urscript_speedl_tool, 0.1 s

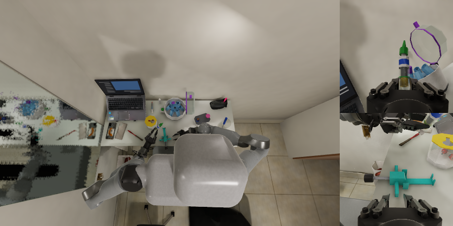R 10 1254 250, -75 65 -9, -12 0 99, 32. L -131 1146 302, 46 -7 89, 80 46 -38, 24. Camera 1296, -2 93 36, 100 2 0

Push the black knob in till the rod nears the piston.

speedl(in_tool([0.000, 0.000, 0.000, 0.00, 0.00, 0.00]), a=5) # right
rq_move(166) # right
speedl(in_tool([-0.038, 0.017, -0.008, 0.11, -0.43, -0.61]), a=5) # left
rq_move(255) # left
